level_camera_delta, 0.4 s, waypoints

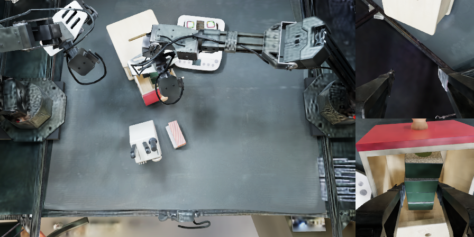R -79 878 375, -11 99 0, -92 -10 -39, 37. L -237 716 444, 31 76 58, -73 58 -37, 52. Camera 964, -1 97 25, 100 1 0

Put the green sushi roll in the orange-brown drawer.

R502522492523496499494 L500500500500500500500
